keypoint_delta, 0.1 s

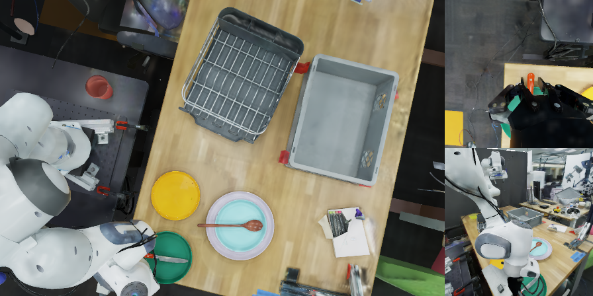R -305 1172 -301, -25 97 4, 18 0 98, 42. Camera 1207, 0 100 6, 100 0 0

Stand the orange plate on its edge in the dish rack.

R500497501499501496501501504
